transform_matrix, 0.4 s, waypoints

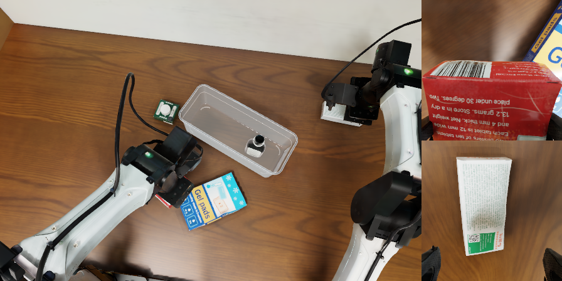R 551 -342 93, 28 -13 -95, 95 -8 29, 74. L 260 128 80, 5 -1 -100, -52 -85 -2, 60. Camera 156 13 777, 33 4 -94, 13 -99 1
right matrix: 0.112 0.954 0.277 0.551 0.988 -0.077 -0.133 -0.342 -0.106 0.289 -0.952 0.093; gripper: 0.074
left matrix: 0.852 -0.522 0.046 0.260 -0.523 -0.853 -0.005 0.128 0.042 -0.020 -0.999 0.080; gripper: 0.060

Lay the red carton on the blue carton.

left matrix: 0.517 -0.855 0.042 0.286 -0.851 -0.519 -0.082 0.077 0.092 0.006 -0.996 0.090; gripper: 0.054
